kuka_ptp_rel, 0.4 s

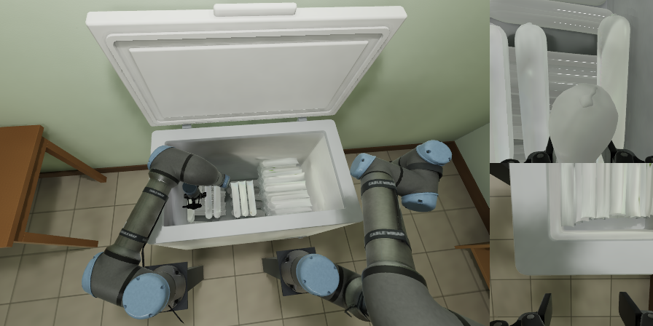R joints -119 -83 -124 -64 90 -120, 280 -569 851, 0 0 -100, 100 0 0, 64. L joints 65 1 73 13 88 -25, 462 202 213, 5 1 -100, 1 100 1, 45. Camera 78 1 1688, 38 -9 -92, -11 -99 5

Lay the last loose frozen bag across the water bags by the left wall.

L: PTP_REL {A1 -0.31, A2 1.59, A3 -0.33, A4 -0.78, A5 0.60, A6 -0.14}
L: GRIP(4.4)
